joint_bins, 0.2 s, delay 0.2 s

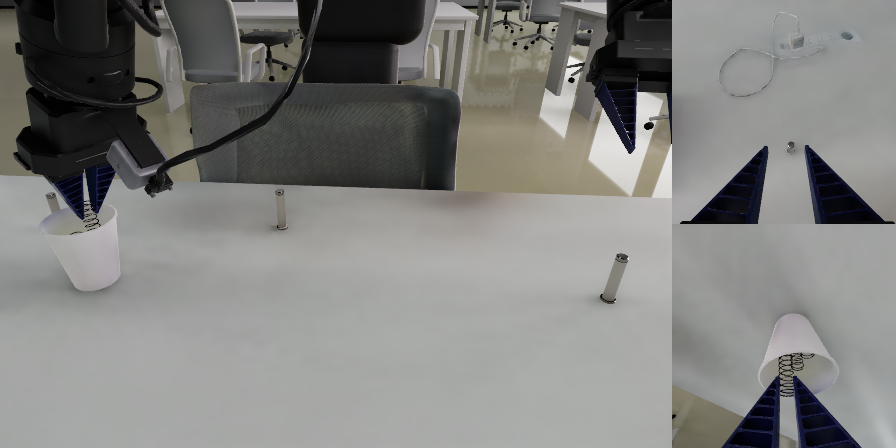R joints -83 -39 92 -49 -91 81 -118, 431 -300 90, -16 -24 -96, 85 -53 0, 16. L joints 5 66 -11 -126 27 41 52, 420 301 172, 77 -16 -62, -21 -98 0, 39. Camera 884 7 334, -87 -5 -49, -5 100 0

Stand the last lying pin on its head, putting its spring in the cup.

128 128 128 129 128 128 127 63 128 128 128 128 128 128 128 98
